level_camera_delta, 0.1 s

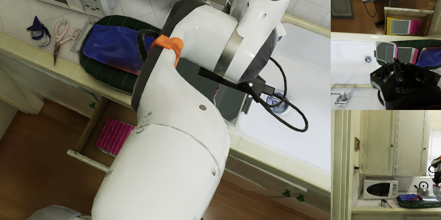R 149 737 310, -4 100 -2, -93 -2 37, 4. Camera 997, 0 96 28, 100 0 0

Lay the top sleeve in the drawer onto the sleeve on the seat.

R485525526503502496496
